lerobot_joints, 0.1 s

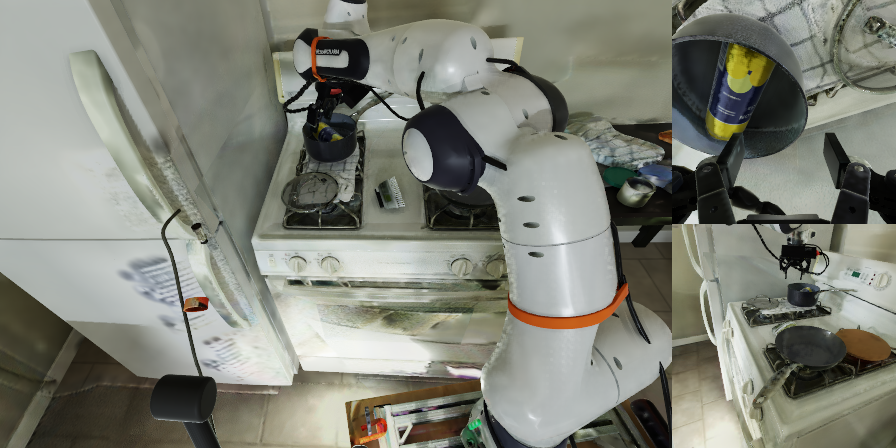R joints 17 34 1 -71 12 123 -41, 752 278 174, 21 28 -94, -79 61 0, 65. Camera -149 286 700, 69 -1 -72, -11 -99 -9
{"j1.pos": 16.5, "j2.pos": 34.0, "j3.pos": 1.1, "j4.pos": -71.5, "j5.pos": 12.0, "j6.pos": 122.9, "j7.pos": -41.2, "grip.pos": 77}

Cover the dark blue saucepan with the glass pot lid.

{"j1.pos": 12.1, "j2.pos": 29.7, "j3.pos": 7.5, "j4.pos": -78.3, "j5.pos": 15.2, "j6.pos": 119.8, "j7.pos": -64.0, "grip.pos": 78}
